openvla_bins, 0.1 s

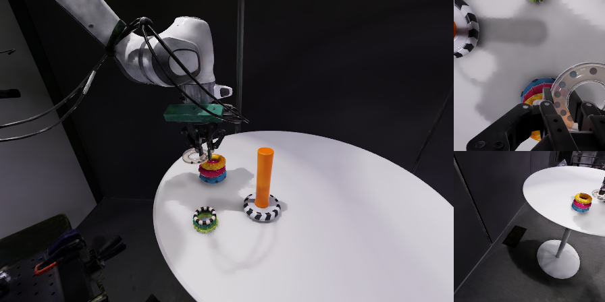R -64 14 600, 4 87 48, -99 -4 16, 24. Camera 428, -2 -88 -48

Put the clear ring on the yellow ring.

133 125 134 128 128 128 0
